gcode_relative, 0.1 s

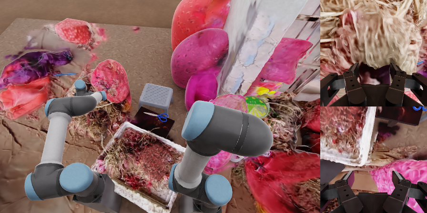R 362 -246 594, 1 2 -100, 98 -18 1, 70. L 840 685 303, 42 27 -87, 1 95 30, 56. Camera -171 -45 1630, 57 2 -82, 8 -100 3

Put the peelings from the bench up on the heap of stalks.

T1 G91 G1 X0.0 Y0.0 Z0.0 A0.0 B0.0 C0.0 S70.4
T2 G91 G1 X0.7 Y0.3 Z-0.7 A0.0 B0.0 C0.0 S16.5
